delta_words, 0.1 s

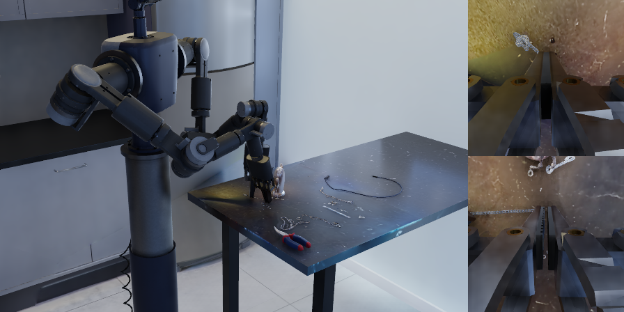R 125 853 1881, 23 93 27, 77 0 -64, 3. L 67 857 1938, -10 99 -1, 99 10 11, 0. Camera 873, 0 34 94, 100 0 0

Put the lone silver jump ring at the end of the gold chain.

R left 1 up 3 tipaway 0 open 1 L right 0 tipaway 0
